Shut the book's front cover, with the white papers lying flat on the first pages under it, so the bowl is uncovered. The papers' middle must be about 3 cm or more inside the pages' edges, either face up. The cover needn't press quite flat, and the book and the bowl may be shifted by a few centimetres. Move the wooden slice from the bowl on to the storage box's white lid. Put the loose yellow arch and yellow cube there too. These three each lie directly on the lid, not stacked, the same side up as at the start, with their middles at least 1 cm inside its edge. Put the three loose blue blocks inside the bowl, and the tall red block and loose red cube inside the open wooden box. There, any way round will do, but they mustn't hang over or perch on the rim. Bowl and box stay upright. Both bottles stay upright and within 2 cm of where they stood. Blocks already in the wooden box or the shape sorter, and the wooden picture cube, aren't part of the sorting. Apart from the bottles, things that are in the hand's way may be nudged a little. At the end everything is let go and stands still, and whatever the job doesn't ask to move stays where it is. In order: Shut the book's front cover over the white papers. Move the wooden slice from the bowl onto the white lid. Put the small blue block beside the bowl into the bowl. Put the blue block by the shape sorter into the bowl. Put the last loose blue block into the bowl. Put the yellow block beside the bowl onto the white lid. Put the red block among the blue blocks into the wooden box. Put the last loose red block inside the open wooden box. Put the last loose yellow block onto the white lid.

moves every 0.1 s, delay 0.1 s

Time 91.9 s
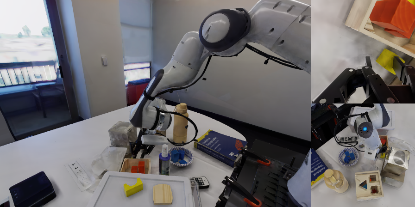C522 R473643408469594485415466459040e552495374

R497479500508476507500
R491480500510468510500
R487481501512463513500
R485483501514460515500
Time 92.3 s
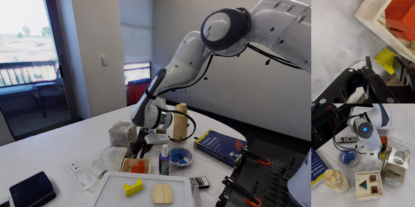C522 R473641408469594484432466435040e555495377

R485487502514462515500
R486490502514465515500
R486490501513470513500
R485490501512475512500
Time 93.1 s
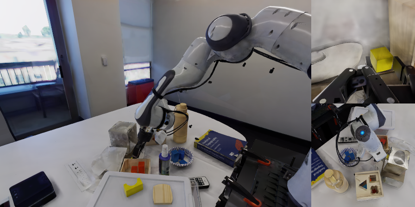C522 R470641408463591482479473406040e561498384

R488487489503497505500
R491487489503498505500
R492487492503498504500
R493486494503499504500
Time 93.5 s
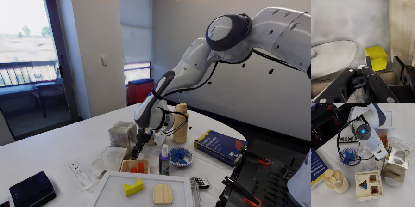C522 R468641405462591482480473406040e561499384

R493486496503499504500
R493486497503499504500
R494486497502498504500
R494486497502498504500
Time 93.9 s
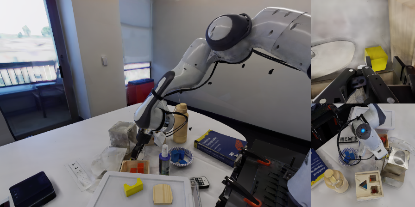C522 R468641405462591482481474405040e561499384

R495487498502499503500
R498489500
R501492500
R502494501
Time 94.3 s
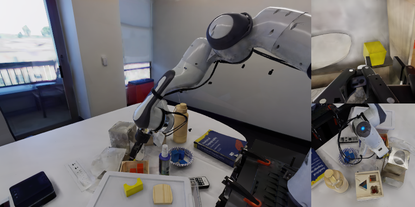C522 R466639404459590484483475405040e562498384

R502496501
R502498501
hold
hold
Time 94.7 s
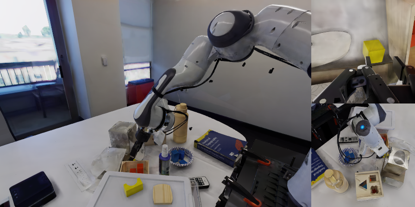C522 R467637404459590484483475405040e562497384

hold
hold
hold
hold
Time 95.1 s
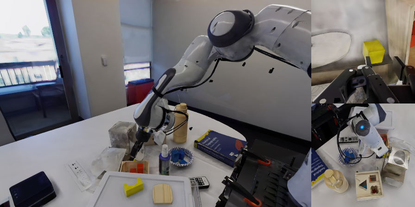C522 R467637404459590484482475405040e562496384

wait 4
R497503504499499500500
R494504508498499500500
R493508508
R493512508
R494517505
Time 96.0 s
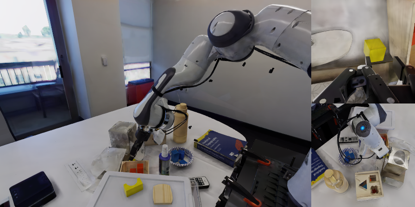C522 R466637405460590483483474405040e562497384

R495520503
R496521502
R496519502
R498515504
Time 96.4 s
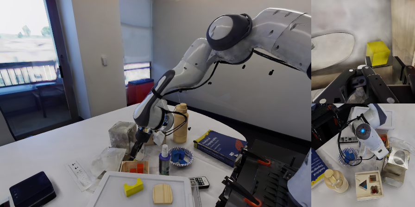C522 R466640405460590482483473405040e562499385

R500512506
R499510508501500500500
R497510508503501500500
R497510506503501500500
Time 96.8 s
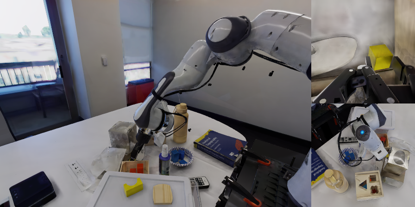C522 R467641406460590482483473405040e562500385

R497511504504501500500
R497510503503501500500
R498510502
R499511502
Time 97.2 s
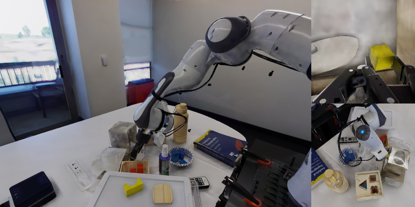C522 R467642406460590483483475405040e561501385

R499510503
R499510503
R499510503
R499510502
R500510502
R498506502
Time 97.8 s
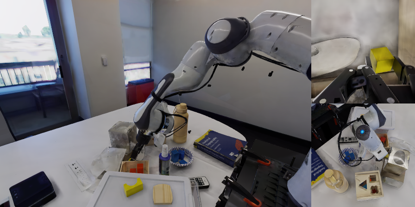C522 R468644407460590485482476405040e561502385

R496500502
R496498501
R498497500
R499497500
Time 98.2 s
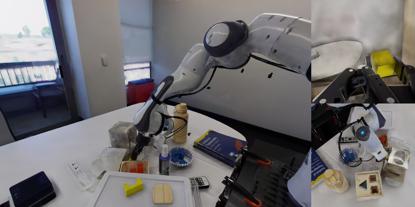C522 R467645407460590486482477404040e560503385

R500497499
R501497499
R501498499
R501498499
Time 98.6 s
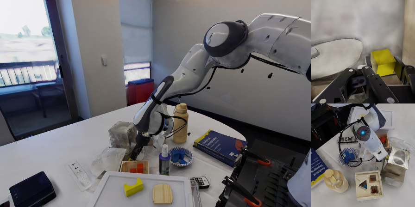C522 R466645407460590486481477405040e560503385

R501498499
R501498499
R501498499
R501498499
R501498499499499500460
R501498499499499500460
R501498499500499500462
R501498500500500500466
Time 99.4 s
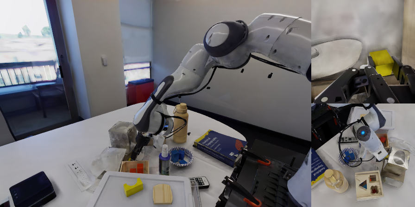C522 R466645407460590485482476405034e560503385

R505492498500500500466
R509487496500500500466
R511473494
R512461493
R511441493
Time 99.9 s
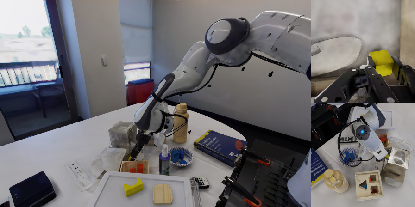C522 R467638407459590485482476404034e563496384

R511426492
R511412487
R511405481
R509419458501504498490
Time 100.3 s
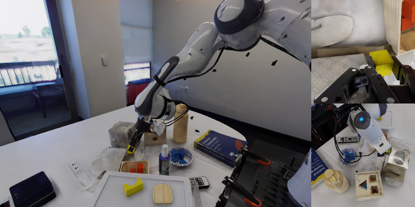C522 R466614406458590485483476404034e566480379

R507437436501506497490
R503465415502509497490
R497484407504510497490
R496494405505511498490
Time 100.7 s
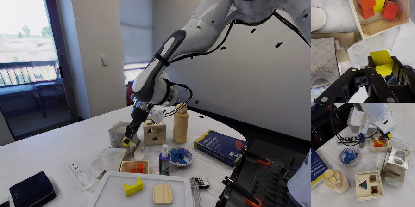C522 R464603386460591487477476406034e566467368

R498498408506512499490
R499497417506512500490
R500496425506512500490
R497503445506510500490
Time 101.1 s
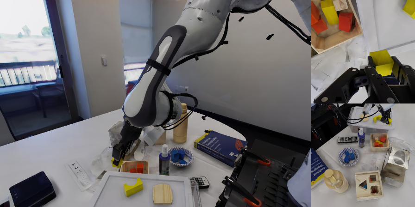C522 R462604355461592492468479407034e557463351

R493511461505508501490
R495516482504506502490
R498521498503505502490
R503519508503504501490
